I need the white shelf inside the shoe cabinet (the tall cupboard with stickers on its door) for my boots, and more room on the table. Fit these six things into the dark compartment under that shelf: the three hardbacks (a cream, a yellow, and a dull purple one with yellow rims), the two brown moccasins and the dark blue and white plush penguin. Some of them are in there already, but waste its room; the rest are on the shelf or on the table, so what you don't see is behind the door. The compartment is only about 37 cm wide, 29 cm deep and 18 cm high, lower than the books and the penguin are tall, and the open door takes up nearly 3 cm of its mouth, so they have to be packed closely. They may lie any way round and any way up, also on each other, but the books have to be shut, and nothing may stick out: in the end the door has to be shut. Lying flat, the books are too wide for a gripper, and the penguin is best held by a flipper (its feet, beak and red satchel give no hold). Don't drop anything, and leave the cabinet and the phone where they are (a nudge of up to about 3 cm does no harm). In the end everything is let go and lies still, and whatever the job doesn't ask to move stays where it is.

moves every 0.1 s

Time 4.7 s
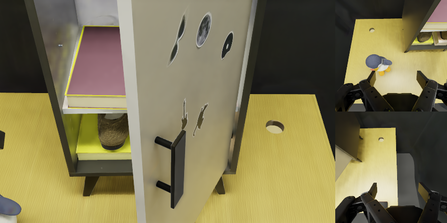C546 R607648370501588547600499499088 L417647374501588548600500499087

R478492495502493502500 L515514514505500501500
R456484489504486503500 L529528528510501502500
R440477484505480505500 L542538537513501502500
R441477484505481505500 L541537536513501501500
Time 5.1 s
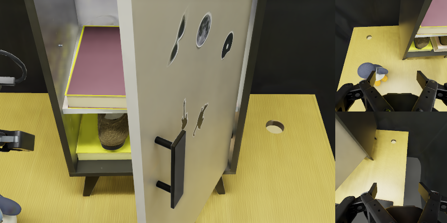C546 R592642366489586550599503516088 L428657384499581558600502498087

R441477484505481505493 L542538535514501500500
R440477484505481505493 L541539535515501500500
R441477484505480505489 L542539534515501500500
R441477483505480505495 L543539533515501500500
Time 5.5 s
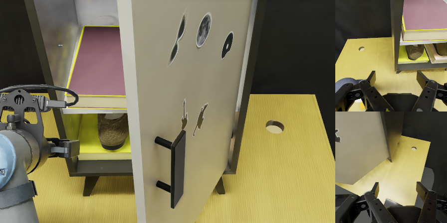C546 R570634360471582550591507540078 L443671397500568573600503497087

R441477482505480505491 L542539531515501499500
R441476482505481505495 L542538530515501498500
R442476482506482505491 L539537530515500498500
R442477481506482505500 L538536529515500498500
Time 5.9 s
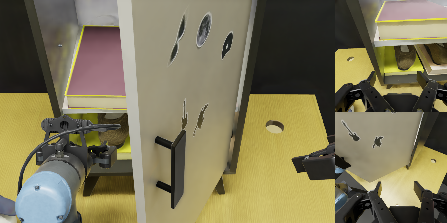C546 R549626353454576546578509562069 L458684408501553585600502497087

R442478480506482504491 L533535530516500498500
R442478480506482504500 L531534531516500497500
R441479480506483503494 L518522521510500498500
R442480480507484504500 L508509509504500499500
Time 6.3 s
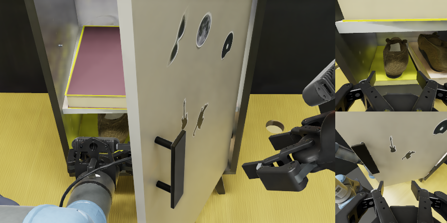C546 R527618346441570540562507578061 L467695418502538592600500497087

R440483480509484503500
R440486481511483503500
R461494488507489501500
R484499495503496500500
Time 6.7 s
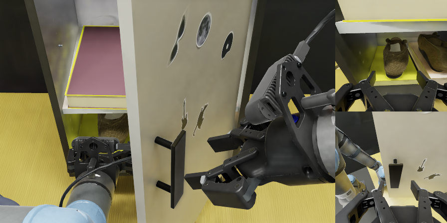C546 R510614340432564536547500588060 L467695418502538593600500497087

hold
hold
hold
hold
R491507504 L502502511500502500500
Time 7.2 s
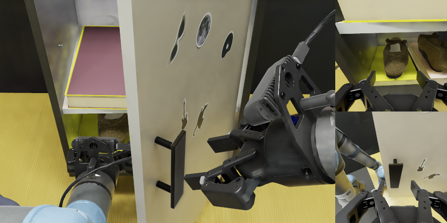C546 R509614340433564537548500588060 L467694418503538593600500497087

R482515507500499500500 L504504522501505500500
R477520510 L504508530500505500500
R479519509 L503510528
R484515508 L502512526
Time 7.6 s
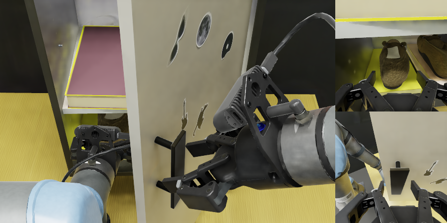C546 R502620343432564536547500588060 L468696428507537593600500492087

R487512507 L502513525
R493506504500499500460 L502510520
R497503502500499500460 L502508517
R500500500500500500460 L501506509500500500460
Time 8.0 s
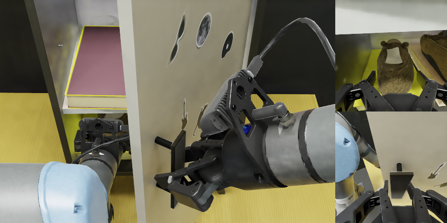C546 R500623344432564536546500589037 L469699435507537593600500492087

R500501500500500500460 L501504504500500500460
R500500499500500500468 L501502500500500500460
R500500499500500500468 L501502499499500500460
R499500500500500499468 L501502500499500500460
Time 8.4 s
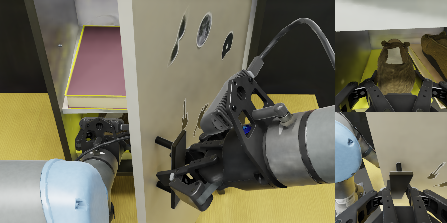C546 R500623344432564536547500588032 L469700435507537593600501493077

R499500500 L501502500499500500460
L501496500501500499490
L500491500502500499490
L500485500504500499490
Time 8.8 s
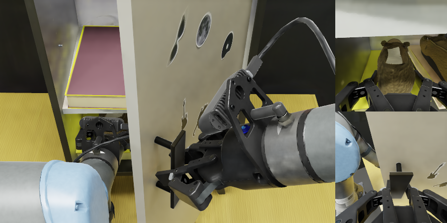C546 R500623344433564536547500588032 L469698435507536593600500492077

L499484500504500500490
L500489500
L500495500
hold
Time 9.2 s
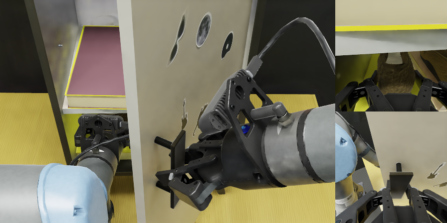C546 R500623344433564536547500588032 L469695435507533594600500492077

hold
R503500498499499500490 L510500499502499500490
R507500496499497500490 L520500498503498500490
R516500492500493500490 L528503498504498499490
R523500490500490500490 L526503499504498499490
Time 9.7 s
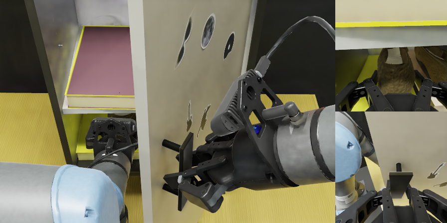C546 R503623343431565532542500591032 L476695435505530595600500494077

R536500488500486500490 L527504499503498499490
R543500487500484500490 L529504500
R553500488500481500490 L530505501
R556500491500480500490 L529505502
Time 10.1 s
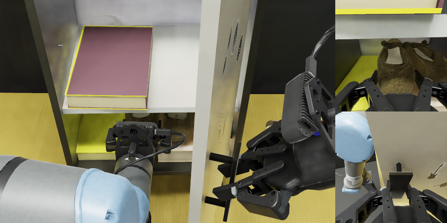C546 R520623338425564516521500598032 L486696435504527596600500496077

R556500495500480500490 L527504502
R552500499500482500490 L526503503499499500490
R543500502500485500490 L525503503
R536500503500488500490 L526503503
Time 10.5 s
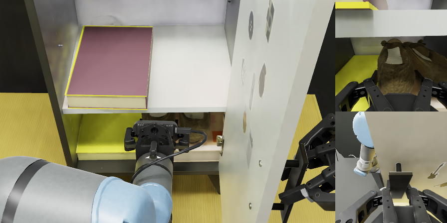C546 R538623337423564498498501600032 L496696436503528596600500497077

R523500504501492500490 L521505502498500500490
R515500504501495500490 L518507502497500500490
R506500503 L510506501497500500490
R503500503 L506505500
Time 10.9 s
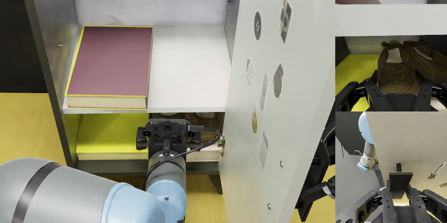C546 R543623337423564494492500600032 L501697437503530595600500497077

R501500503 L501504500499500501514
R501500503 L501503500499500501510
R500500503 L501504499499500501510
R500500502 L501503499499500500507
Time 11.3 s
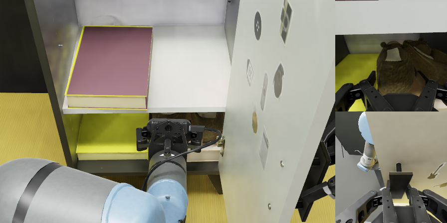C546 R543623337423564494492500600032 L501698437502531595600500497087

R500500502
R500500503
R500500503
R500500503
R500500502
R500500502
R500500502 L498498488
R501500502 L497497476
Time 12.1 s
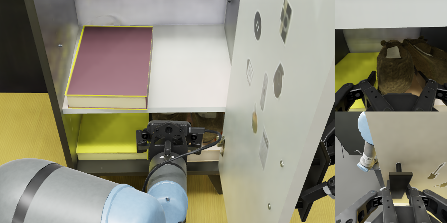C546 R543623337423564494492500600032 L501698434502531595600500497087

L495492456
R501500501 L493490445
L491482444500499500500
L490477451500498501500
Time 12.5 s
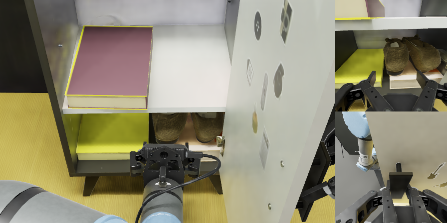C546 R543623337423564494492500600032 L498694416502531595600501498087

L489457475498494504500
L488442492497491507500
L487429507495489508487
L486430508495490508487
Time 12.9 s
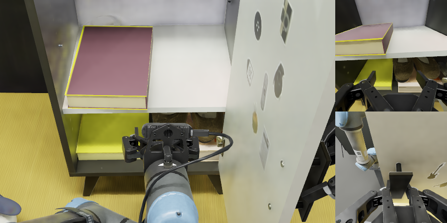C546 R543623337423564494492500600032 L494674412488536593599510509081

L485433516493489508470
L484436522493489508481
L482450539490489506465
L480462551489490505480
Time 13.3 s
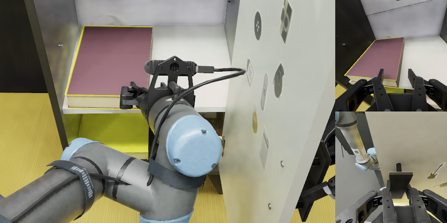C546 R543623337423564494492500600032 L488653423473544586596520520048

L479479562487490504466
L480488564487491503481
L480495566487492502468
L480498567487492502483
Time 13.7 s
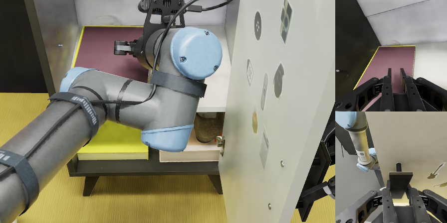C546 R543623337423564494492500600032 L481648446462556573592528527014

L479501567487492502479
L479503567488492501493
L478507566488493501494
L478511565487493501500
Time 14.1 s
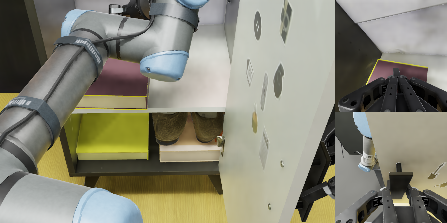C546 R543623337423564494492500600032 L473649470454566560589534530000

L485509542492496501500
L493505518497498500500
L499502500
hold
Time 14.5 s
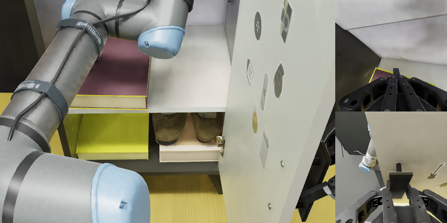C546 R543623337423564494492500600032 L470651478452569555588536531000

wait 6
L497507509
L495514519
L494519520
L496520514
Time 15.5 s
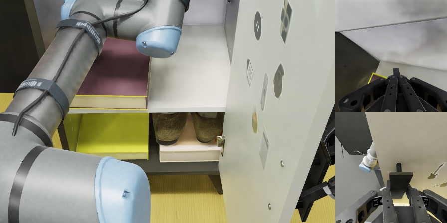C546 R543623337423564494492500600032 L468654483453568555588536531000

L497519507
L497521506
L498515499
L499509492
